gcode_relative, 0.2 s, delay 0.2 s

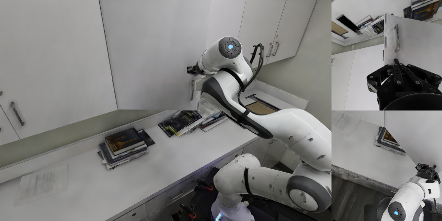R 316 -129 702, 57 -58 -58, 72 70 1, 0. Camera -58 636 1056, 48 -67 -56, -81 -59 0

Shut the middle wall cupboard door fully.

G91 G1 X13.6 Y-16.8 Z-0.1 A0.3 B-0.2 C1.0 S0.0
